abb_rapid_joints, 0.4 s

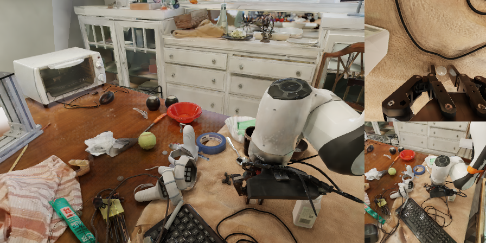R joints 4 17 1 -148 -36 166 100, 440 62 22, 7 -11 -99, 87 50 1, 31. Camera 371 526 523, 46 -73 -51, -85 -52 -2
MoveAbsJ [4.4,16.6,1.3,-147.7,-35.7,165.8,100.2], vmax, fine, tool0;
g_MoveTo 31.2;

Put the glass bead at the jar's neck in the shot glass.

MoveAbsJ [5.6,18.0,0.1,-146.5,-36.5,165.4,100.9], vmax, fine, tool0;
g_MoveTo 0.0;
